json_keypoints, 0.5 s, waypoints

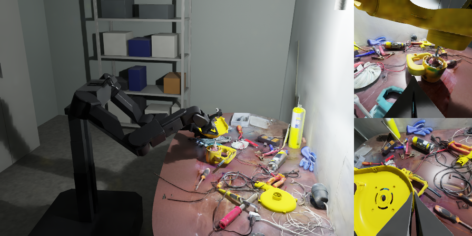R 792 -164 193, 64 30 -71, 18 -96 -23, 4. L 773 16 93, 70 -69 -16, -69 -72 7, 0. Base. Camera 728 -1750 852, -8 94 -34, 100 9 0
{"right": {"points": [714.2, -199.4, 277.8, 789.4, -152.7, 195.9, 793.6, -175.2, 190.4]}, "left": {"points": [689.0, 99.5, 112.1, 766.3, 9.1, 93.5, 780.2, 23.4, 92.0]}, "base": [0.0, 0.0, 0.000]}

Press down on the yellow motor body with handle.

{"right": {"points": [717.4, -202.5, 277.5, 792.9, -164.6, 191.7, 796.2, -184.1, 188.3]}, "left": {"points": [695.3, 86.4, 105.9, 773.0, -3.4, 85.9, 787.0, 10.9, 85.9]}}
